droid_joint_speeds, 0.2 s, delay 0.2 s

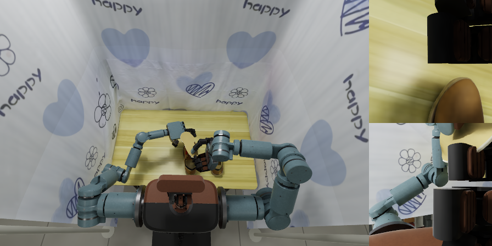R joints 53 92 -8 -87 -32 -82 -15, 248 -38 404, 1 100 -1, 46 0 89, 0, tips -72 -83 97, -68 -98 103, -39 -86 79, -14 -81 61, 6 -92 53. L joints -119 -93 -73 73 -71 -58 -100, 446 17 152, 5 20 -98, 65 -75 -12, 131, tips -79 51 120, -111 197 99, -86 210 94, -12 82 61, 8 91 52. Camera -93 -13 1360, 48 0 -88, 2 -100 1

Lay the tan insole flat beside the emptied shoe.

[0.00, 0.00, 0.00, 0.00, 0.00, 0.00, 0.00, 1.00, 0.000, 0.000, 0.000, 0.000, 0.000, 0.000, 0.000, 0.000, 0.000, 0.000, 0.000, 0.000, 0.000, 0.000, 0.000, -0.20, 0.06, -0.19, 0.30, 0.62, 0.06, -0.83, 0.05, -0.002, -0.005, 0.002, -0.005, 0.009, -0.007, -0.007, 0.013, -0.011, 0.000, 0.000, 0.000, 0.000, 0.000, 0.000]
